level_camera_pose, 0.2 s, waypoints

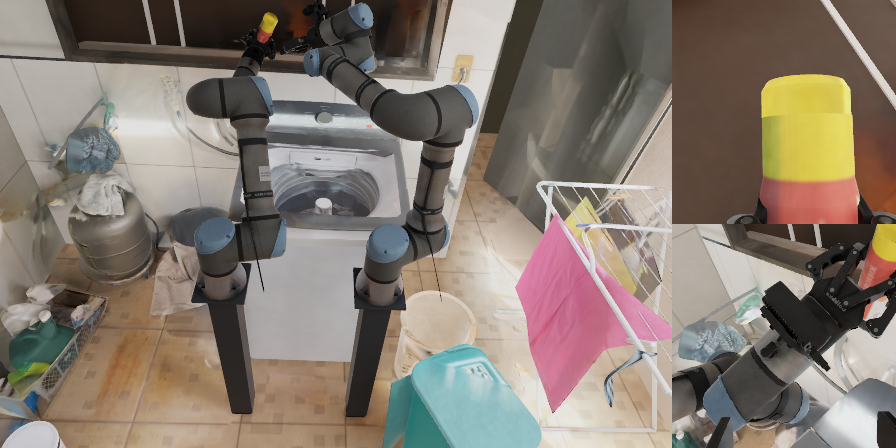R -121 631 1526, -74 55 39, 58 24 78, 87. L -230 662 1769, 24 -38 89, 89 45 -4, 48. Camera 1996, 4 68 73, 100 -6 0
R470658631426555539558524578087 L443666692524462589589545496048

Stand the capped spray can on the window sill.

R470658631426555539558524578088 L447665719510469594598519496008
